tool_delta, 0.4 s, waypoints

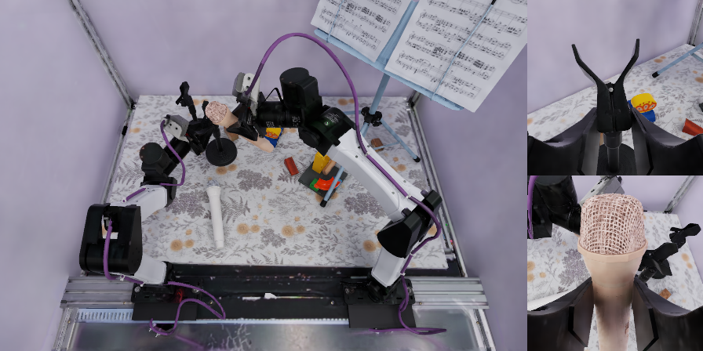R -83 588 487, -95 23 21, 15 -23 96, 35. L -174 726 589, 60 -18 78, 80 4 -60, 28. Camera 989, -1 87 50, 100 1 0

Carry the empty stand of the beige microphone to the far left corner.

R416454595454470554465 L490381471512495496472
